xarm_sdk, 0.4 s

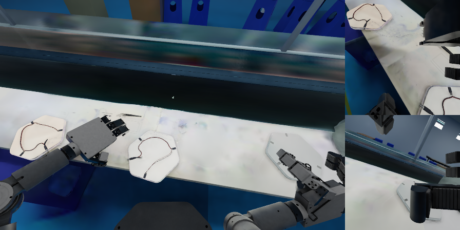R 361 -440 197, 95 -3 -32, 13 95 29, 124, tips -61 -28 152, -103 -170 146, -79 -190 142, -6 -90 64. L 449 209 108, -8 34 -94, 97 -18 -15, 124, tips -62 49 146, -91 186 128, -71 216 121, -11 105 33. Camera 244 -41 623, 56 -1 -83, -1 -100 1
right.set_servo_cartesian([360.7, -440.2, 197.3, 137.9, 64.3, 133.1])
right.set_gripper_position(850)
right.move_thumb(-60.5, -28.4, 151.9)
right.move_index(-102.9, -169.5, 146.1)
right.move_middle(-78.5, -190.0, 142.1)
right.move_ring(-5.6, -89.9, 63.8)
left.set_servo_cartesian([448.6, 209.2, 108.1, -171.0, -18.4, 76.6])
left.set_gripper_position(815)
left.move_thumb(-61.7, 48.7, 146.3)
left.move_index(-90.9, 185.7, 127.8)
left.move_middle(-71.4, 215.5, 121.2)
left.move_ring(-10.9, 104.6, 32.5)

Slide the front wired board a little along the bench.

right.set_servo_cartesian([360.7, -438.0, 196.1, 138.2, 64.4, 133.4])
left.set_servo_cartesian([460.1, 184.6, 99.8, -165.8, -14.7, 83.9])
left.set_gripper_position(814)
left.move_thumb(-61.4, 49.1, 146.2)
left.move_index(-91.3, 186.4, 127.6)
left.move_middle(-71.8, 216.0, 120.9)
left.move_ring(-11.0, 104.6, 32.2)
